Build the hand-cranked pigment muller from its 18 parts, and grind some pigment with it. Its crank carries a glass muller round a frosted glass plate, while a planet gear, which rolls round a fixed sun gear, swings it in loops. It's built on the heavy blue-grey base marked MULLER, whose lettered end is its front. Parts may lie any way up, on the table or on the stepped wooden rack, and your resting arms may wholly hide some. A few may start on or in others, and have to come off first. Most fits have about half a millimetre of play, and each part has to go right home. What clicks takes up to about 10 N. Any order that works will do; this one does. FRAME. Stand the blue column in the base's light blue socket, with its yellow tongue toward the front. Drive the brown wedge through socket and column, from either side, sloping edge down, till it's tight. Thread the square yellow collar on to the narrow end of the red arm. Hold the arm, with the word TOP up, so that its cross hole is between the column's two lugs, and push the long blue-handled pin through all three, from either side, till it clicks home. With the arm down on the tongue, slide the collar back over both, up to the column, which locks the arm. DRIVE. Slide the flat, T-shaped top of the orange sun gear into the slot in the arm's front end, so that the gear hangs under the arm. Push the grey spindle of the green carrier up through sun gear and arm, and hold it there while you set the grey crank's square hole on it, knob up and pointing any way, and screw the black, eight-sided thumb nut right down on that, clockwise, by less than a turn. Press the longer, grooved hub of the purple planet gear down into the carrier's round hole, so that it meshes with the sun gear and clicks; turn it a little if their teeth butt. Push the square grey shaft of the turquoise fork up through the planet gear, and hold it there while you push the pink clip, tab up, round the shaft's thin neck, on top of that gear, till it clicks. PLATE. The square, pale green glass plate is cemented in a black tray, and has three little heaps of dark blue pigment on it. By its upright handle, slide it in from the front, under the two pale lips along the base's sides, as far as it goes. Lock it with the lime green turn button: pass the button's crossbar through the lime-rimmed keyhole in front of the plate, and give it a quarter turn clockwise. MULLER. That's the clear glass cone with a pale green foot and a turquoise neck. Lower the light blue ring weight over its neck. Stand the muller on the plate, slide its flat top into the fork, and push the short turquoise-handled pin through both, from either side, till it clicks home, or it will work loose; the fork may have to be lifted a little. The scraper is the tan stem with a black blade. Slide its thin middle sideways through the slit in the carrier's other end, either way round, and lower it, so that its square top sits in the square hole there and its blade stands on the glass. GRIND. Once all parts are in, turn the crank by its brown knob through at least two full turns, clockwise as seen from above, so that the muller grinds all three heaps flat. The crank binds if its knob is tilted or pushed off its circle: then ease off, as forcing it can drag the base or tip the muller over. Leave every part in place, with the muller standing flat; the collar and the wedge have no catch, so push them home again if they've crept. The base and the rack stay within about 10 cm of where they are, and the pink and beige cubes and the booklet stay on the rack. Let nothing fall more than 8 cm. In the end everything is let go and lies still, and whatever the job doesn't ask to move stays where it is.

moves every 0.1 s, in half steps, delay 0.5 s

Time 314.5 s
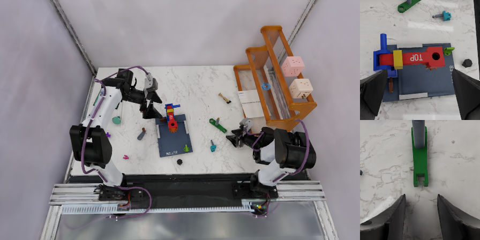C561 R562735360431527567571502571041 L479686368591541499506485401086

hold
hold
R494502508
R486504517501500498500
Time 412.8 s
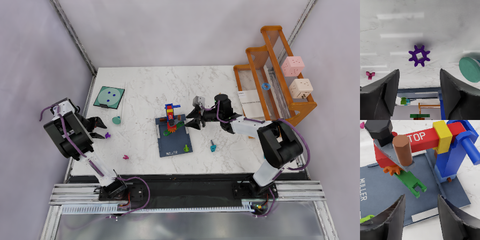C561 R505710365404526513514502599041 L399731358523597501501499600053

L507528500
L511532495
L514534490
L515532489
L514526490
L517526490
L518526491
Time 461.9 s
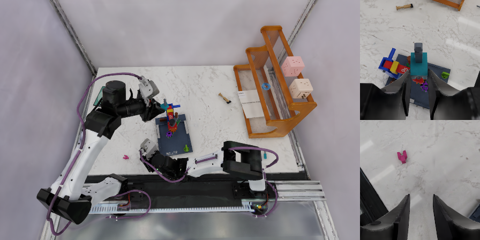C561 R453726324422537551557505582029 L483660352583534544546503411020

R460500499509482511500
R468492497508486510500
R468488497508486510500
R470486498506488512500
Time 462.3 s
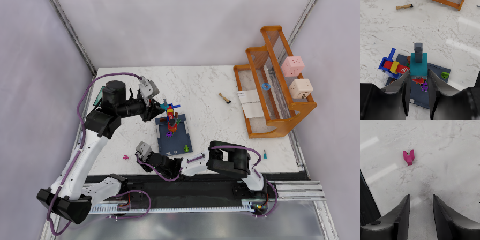C561 R446731324417533545548503588029 L483660352583534544546503411020

R468488497506488512500
R470496498506488509500
R472496498507488507500
R475490497506490509500
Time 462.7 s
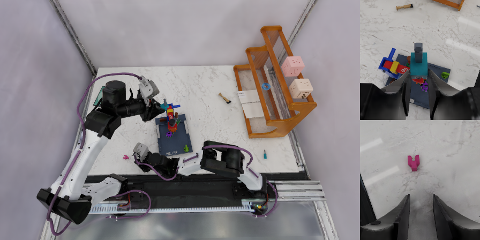C561 R444734325415532541544502590029 L483660352583534544546503411020

R481486496504492508500
R483484496504492508500
R485482497504494508500
R485482497504494508500
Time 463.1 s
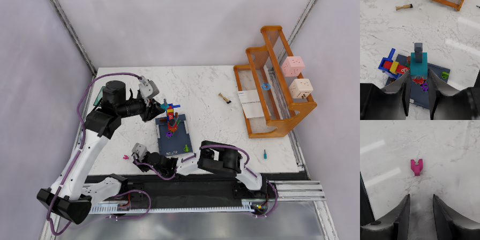C561 R441735325413530539541501591029 L483660352583534543545503411020

R485482497504494508500
R487486498503494507500
R491492499502496504500
R496498499
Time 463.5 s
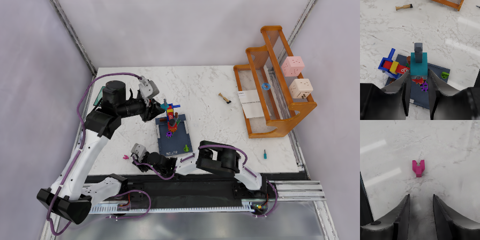C561 R441735325412530538540501592029 L483660352583534543545503411020

hold
hold
hold
R492504504
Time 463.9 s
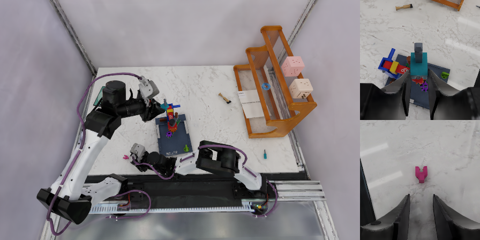C561 R439733325411526536538501593029 L483660352583534543545503411020

R484506509
R478508511
R479512512
R483516510
R487518508499500494500
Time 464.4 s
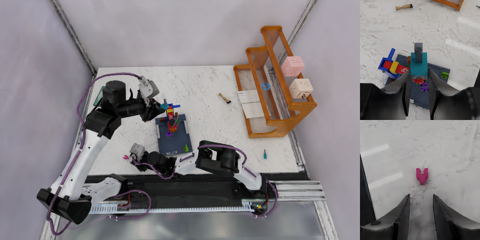C561 R438733325410526536537501593029 L483660352583534543545503411020

R492520504498500492500
R492522504498500492500
R492520504498500492500
R491520506498500492500
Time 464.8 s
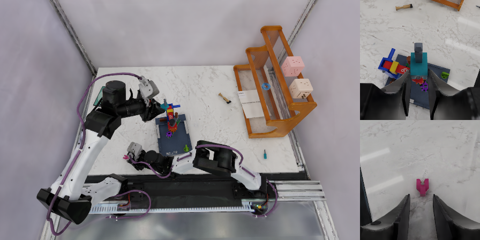C561 R434732327410523536538501593029 L483660352583534543545503411020

R498520506498500492500
R503520502498500492500
R507518500498500492500
R506518499497500493500
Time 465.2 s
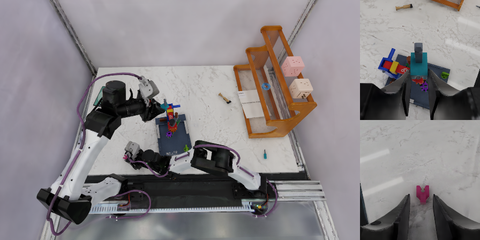C561 R431733328410523536538501593029 L483660352583534543545503411020

R506518499497500493500
R506518499497500493500
R506514499497500493500
R504510501
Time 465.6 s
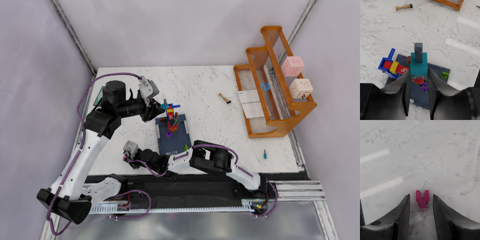C561 R430733328410523536538501593029 L483660352583534543545503411020

R503504499
hold
hold
R500494500
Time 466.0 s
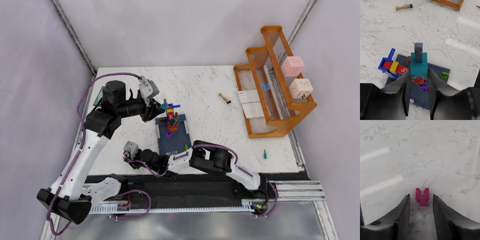C561 R430735328410525536537501593029 L483660352583534543545503411020

R498494499
R498494499
R498494499
R500494500
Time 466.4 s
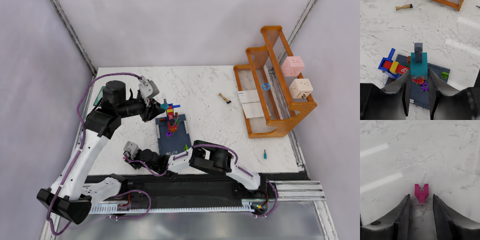C561 R431736328411527536537500593029 L483660352583534543545503411020

R500494500
R500494500
R500496500
R500496500
R500496500
R500496500
R500496500
R500496500
R500496500
R500496500501500503470
R500496500501500503470
R500496500502500501482
R500498500500500500494
R500498500500500500494
R500500500500500500494
hold
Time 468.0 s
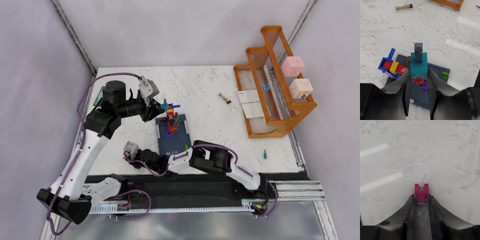C561 R431736328410526536537500593007 L483660352583534543545503411020

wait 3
R500484500
R500468500
R516454501
R532438503500504500494
R557434506
R576444509501508498494
R576466509499508497494
R581474510499508497494
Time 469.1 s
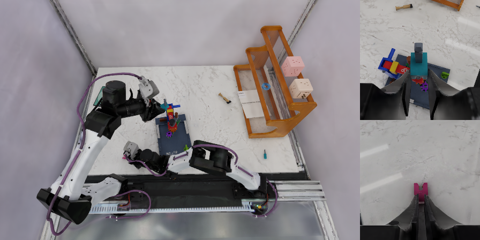C561 R431735328411527536537500593007 L483660352583534543545503411020

R582472511501510498494
R589464513500510500494
R564462513501510503494
R563458514502510504494
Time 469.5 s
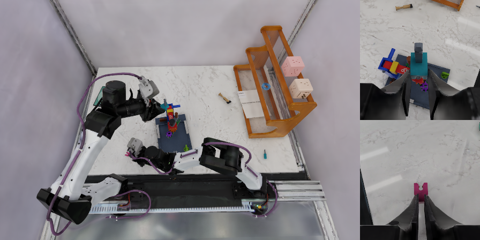C561 R440725329411525537539500592007 L483660352583534543545503411020

R569464513501510503494
R587472512501512498494
R569476513501510498494
R567474512501510498494
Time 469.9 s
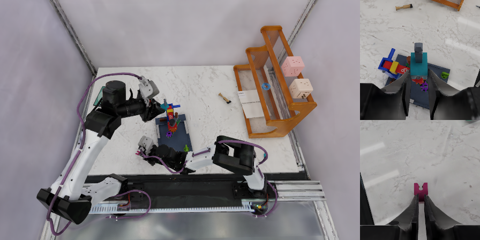C561 R452721329412527540541500591007 L483660352583534543545503411020

R572484511501510496494
R592492511498512492494
R574496510498510492494
R574492510498510492494
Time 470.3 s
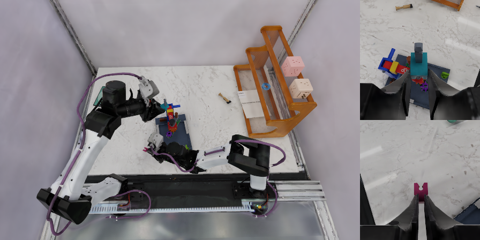C561 R462714331413524543544500590007 L483660352583534543545503411020

R576498509497510491494
R595504510496510488494
R576508509496508488494
R573518514496506488494
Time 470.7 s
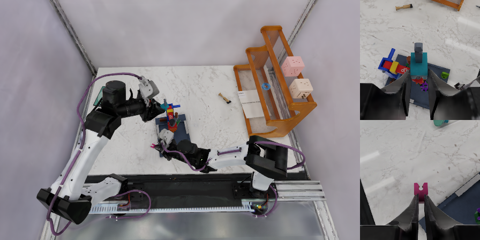C561 R473707332414521546548500588007 L483660352583534543545503411020

R575538518494506484494
R575554518492504480494
R559556524493502483494
R535554527494500484494
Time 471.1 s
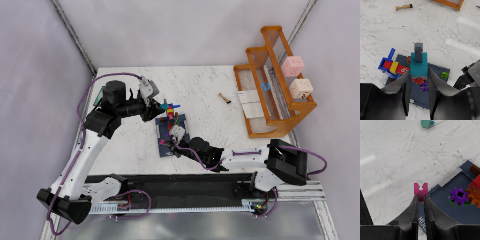C561 R484701335416519551552500585007 L483660352583534543545503411020

R509558526494498484494
R488558521496496485494
R482548509496494488494 L497510498
R484524506500494493494 L494522498
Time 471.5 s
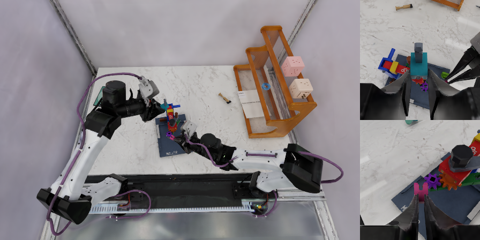C561 R494701339419521555556501583007 L483660352583534543545503411020

R488498506 L490542498
R490490508504498501494 L487550498
R490492508 L481558499507500497490
R490492508 L479562502509500497490
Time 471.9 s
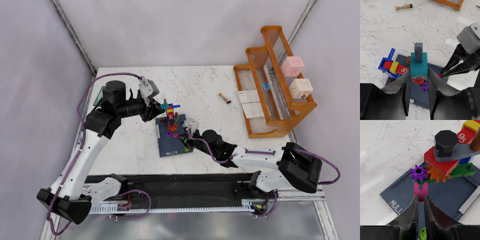C561 R495709342421528554557501582007 L483660352583534543545503411020

R491494506 L481548506511500495490
R495500504 L483548507513500495490
R499504502 L483550507513500495490
R500506500 L481562506513500495490
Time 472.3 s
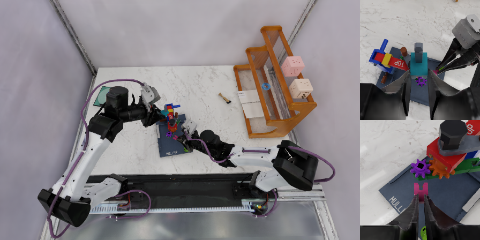C561 R495710342421529554556501583007 L482671350583538541544499410020

L485536507512500496490
L486536510513502495490
L486538510513502495490
L481562506512502496490
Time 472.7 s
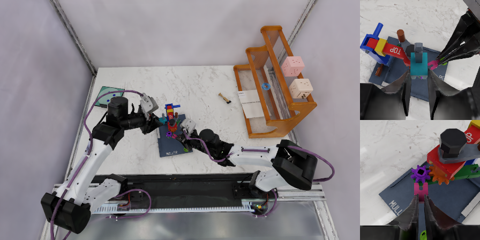C561 R493709343420528554556500583007 L479684349583538541545498411020

L485544504509502497490
L485540507512502496490
L486540510515502496490
L481562506512502496490
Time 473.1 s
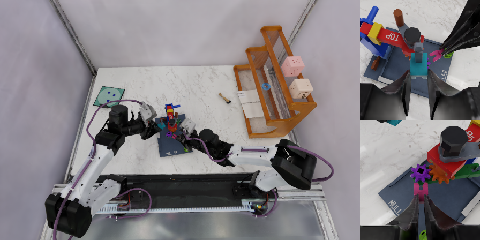C561 R493709343420528553556499583007 L476694348583537542545499411020

L487544505509502497490
L486544510511502495490
L486546510512502496490
L483558507512502496490
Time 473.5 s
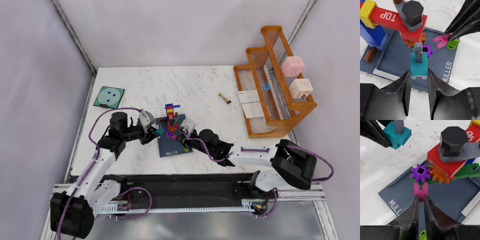C561 R493709343420528553556499583007 L474705348583538542545499411020

L488560506509502497490
L495546511512502496490
L500526514515502496490
L509514518517502497490
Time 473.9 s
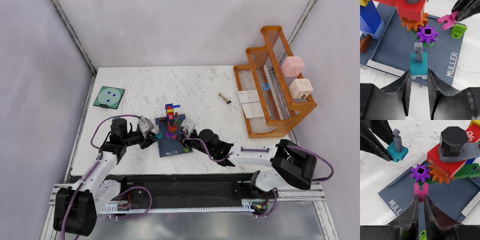C561 R493709343420528553556499583007 L471716347583537542546499411020

L515504520517502497490
L519504518514500497490
L517504517509498497490
L515502517508496498490
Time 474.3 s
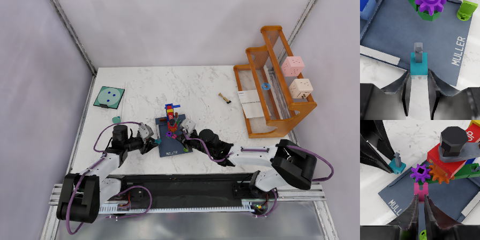C561 R493709343420528553556499583007 L470728345583539541545496411020

L512500521507494497490
L511502520506492499490
L510504517503492499490
L507504517503492499490
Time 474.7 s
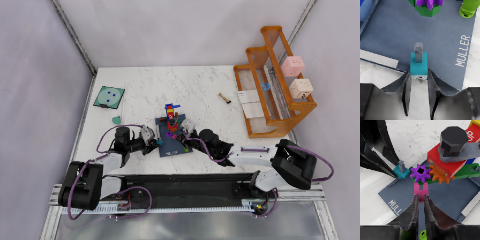C561 R493709343420528553556499583007 L473731346584536540543500410020

L503500517503492499490
L498498513503492499490
L496496512503492499490
L496498509501492498490
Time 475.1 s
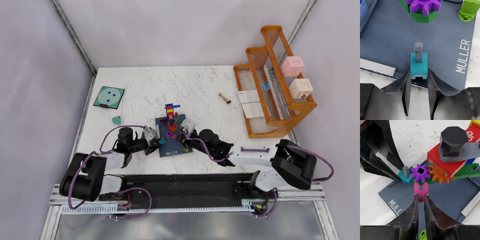C561 R493709343420528553556499583007 L475732347585535540542501409020

L496498509500494500490
L497498508
L497500505
L498500503
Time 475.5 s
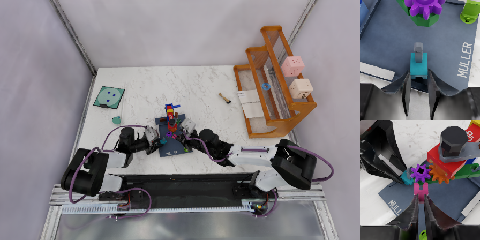C561 R493709343420528553556499583007 L476732348584535541543502410020

hold
hold
L499500502498500499490
L499502502497500498490
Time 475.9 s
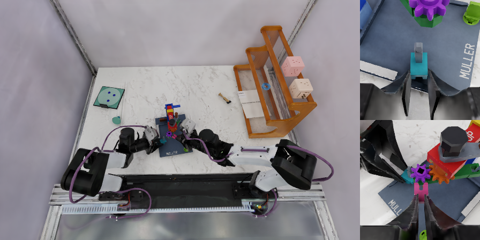C561 R493709343420528553556499583007 L475732348583535543545502411020

L503502502
L508500503
L513498502
L517494507
L524494507
L525494510
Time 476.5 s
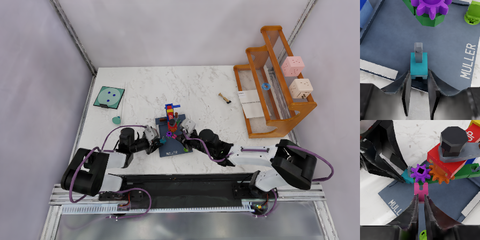C561 R493709343420528553556499583007 L475733348583535543546501411020

L519494511
L516496511
L516494511501496498490
L518494513
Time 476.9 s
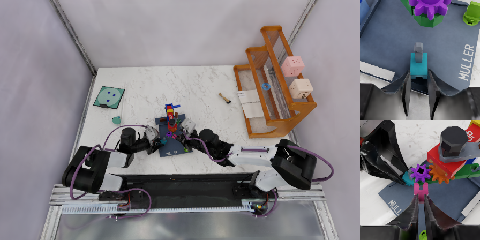C561 R493709343420528553556499583007 L477733348584535542545500411020

L518494513
L520494514
L516494511
L512494511
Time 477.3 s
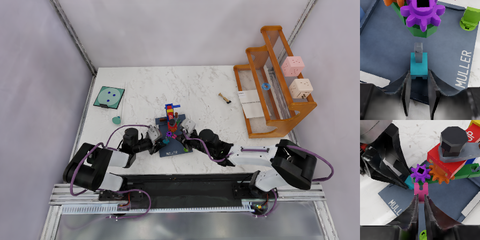C561 R493709343420528553556499583007 L480733348584535542545500411020

L506496509
L503496509
L503496509
L504496508
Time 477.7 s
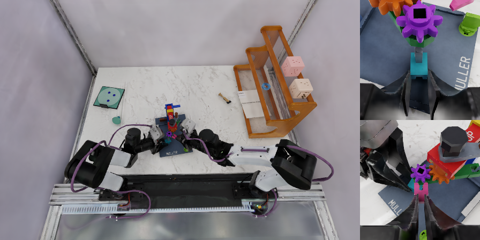C561 R493709343420528553556499583007 L482733349584535542545499411020

L504496508
L503496507
L502496504
L501496503
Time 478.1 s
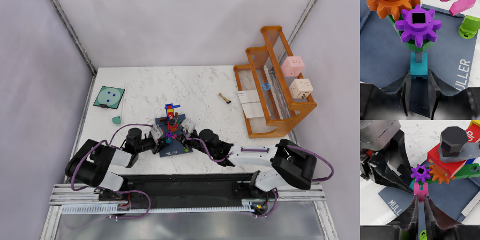C561 R493709343420528553556499583007 L483733349584535542546499411020

L502496501
L502496501
L502496501
hold
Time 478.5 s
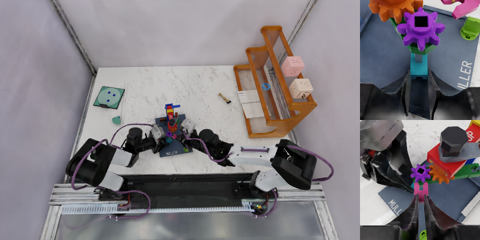C561 R493709343420528553556499583007 L483733350583535543546500411020

hold
L501496498
L501496498504500501490
L504494498
L504494498507500500490
L501494498506500499490
L497496501
L496500499
L495502497
L495504497
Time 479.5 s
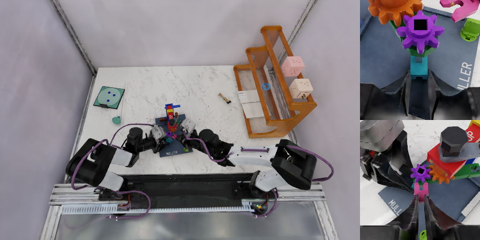C561 R493709343420528553556499583007 L484733349583535543546500411020

L493506495
L493506495
L495506494
L496506495
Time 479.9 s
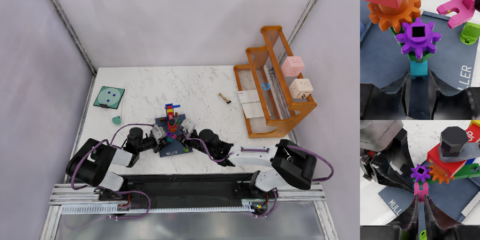C561 R493709343420528553556499583007 L484731350584533544546502411020

L497502498
hold
hold
hold
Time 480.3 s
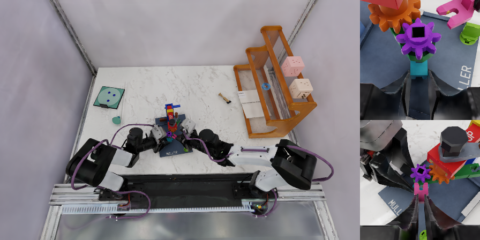C561 R493709343420528553556499583007 L484732350584533544546502411020

hold
hold
hold
hold
L498500499
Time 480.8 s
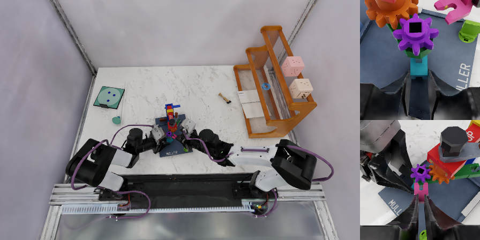C561 R493709343420528553556499583007 L484732349584533544546502411020

L497498501
L497496501
L498494499
L500492500
L500490500
L501488503
L501486503
